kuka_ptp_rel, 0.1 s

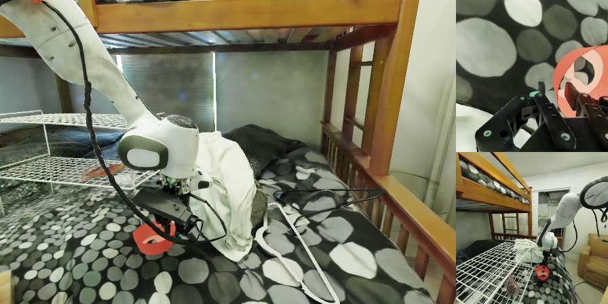R joints 49 29 -33 -132 55 146 -62, 478 134 56, -5 20 -98, -52 83 20, 33. Camera 224 -469 501, 57 76 -30, 80 -60 -1

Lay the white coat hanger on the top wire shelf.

PTP_REL {A1 0.24, A2 -1.78, A3 -2.02, A4 -0.15, A5 -3.74, A6 -0.57, A7 0.48}
GRIP(32.3)
